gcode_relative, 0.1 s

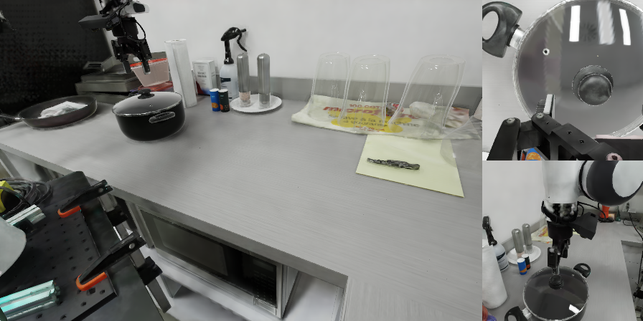R 456 412 213, 0 0 -100, -35 94 0, 87. Camera 184 -443 372, 52 66 -54, 75 -66 -8

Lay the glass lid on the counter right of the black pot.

G91 G1 X1.1 Y1.5 Z-2.8
